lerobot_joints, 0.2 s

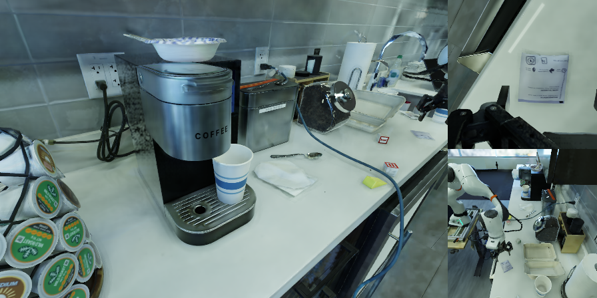R joints -23 34 -24 -95 16 136 3, 525 -501 72, 9 -13 -99, 83 56 0, 83. Camera 334 633 387, 72 -50 -49, -56 -83 1
{"j1.pos": -22.6, "j2.pos": 33.6, "j3.pos": -24.2, "j4.pos": -94.8, "j5.pos": 15.8, "j6.pos": 136.0, "j7.pos": 2.7, "grip.pos": 94}

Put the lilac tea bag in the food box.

{"j1.pos": -23.8, "j2.pos": 38.0, "j3.pos": -22.9, "j4.pos": -93.9, "j5.pos": 17.7, "j6.pos": 139.3, "j7.pos": 1.7, "grip.pos": 94}
